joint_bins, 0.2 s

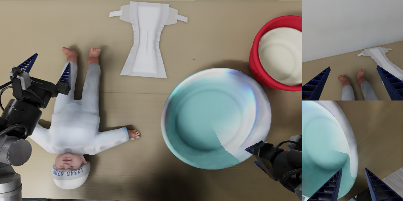R joints -4 -93 19 -128 -79 56 2, 260 -316 152, 16 12 -98, -78 -60 -20, 52. L joints -8 31 12 -103 58 35 117, 542 313 257, 93 -26 -24, -27 -96 -1, 103. Camera 321 9 970, 14 1 -99, 1 -100 -1

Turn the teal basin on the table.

117 150 143 140 145 136 125 129 128 128 128 128 128 128 128 255
